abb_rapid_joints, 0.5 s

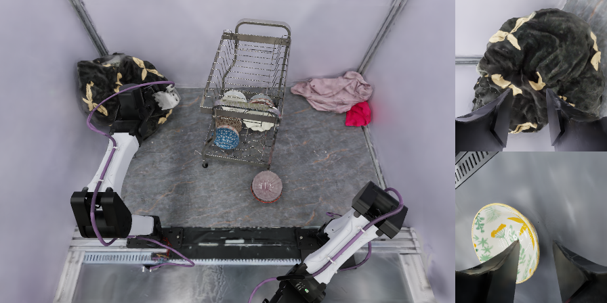R joints 133 82 43 -24 -35 -7, -265 -168 72, -69 -13 -72, 32 83 -45, 39. L joints 0 78 67 -12 2 68, 438 331 281, 92 -5 -40, -39 -39 -84, 40. Camera -168 16 955, 49 3 -87, 1 -100 -3
T_ROB_R: MoveAbsJ [133.0,82.1,43.5,-23.8,-35.1,-7.4], vmax, fine, tool0;
T_ROB_R: g_MoveTo 39.3;
T_ROB_L: MoveAbsJ [-0.5,77.8,66.6,-12.1,2.0,67.7], vmax, fine, tool0;
T_ROB_L: g_MoveTo 39.9;

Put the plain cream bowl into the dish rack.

T_ROB_R: MoveAbsJ [133.7,83.8,39.4,-19.2,-35.4,-7.3], vmax, fine, tool0;
T_ROB_R: g_MoveTo 0.0;
T_ROB_L: g_MoveTo 40.1;
